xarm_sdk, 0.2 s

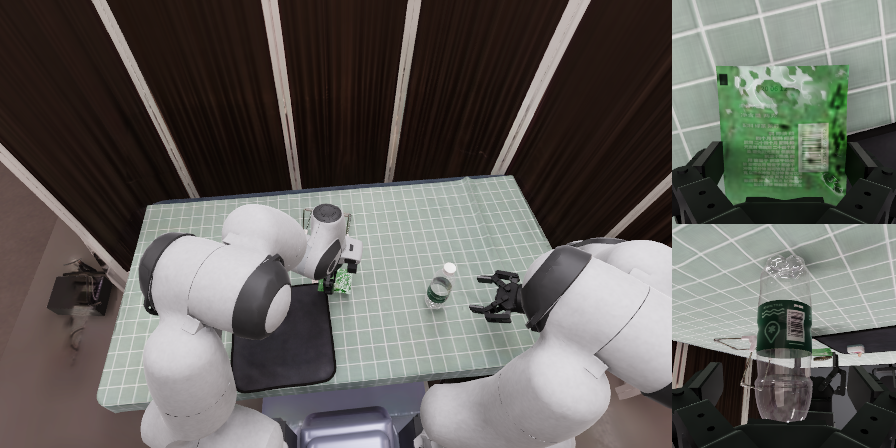R 338 -355 146, 38 78 -50, -90 44 1, 85. L 439 37 57, -3 -1 -100, -99 17 3, 81. Camera -85 20 1101, 57 0 -82, -2 -100 -2
right.set_servo_cartesian([338.0, -355.1, 146.0, 179.4, 59.8, -116.7])
right.set_gripper_position(846)
left.set_servo_cartesian([439.2, 36.9, 57.0, 178.4, -0.7, -99.7])
left.set_gripper_position(807)

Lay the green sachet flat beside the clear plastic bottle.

right.set_servo_cartesian([338.1, -355.0, 146.2, 179.4, 59.7, -116.7])
right.set_gripper_position(845)
left.set_servo_cartesian([425.9, -10.6, 67.3, 179.5, -0.4, -99.6])
left.set_gripper_position(730)
